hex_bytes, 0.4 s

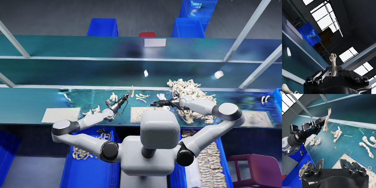R 95 1132 596, -88 45 16, 43 60 68, 42. L -65 1098 710, 66 -4 75, 39 -83 -39, 11. Camera 1332, 1 85 52, 100 -1 0

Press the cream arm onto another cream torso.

AA5791BE6A6AC309C38118138117EE7FF81C7CCFFF
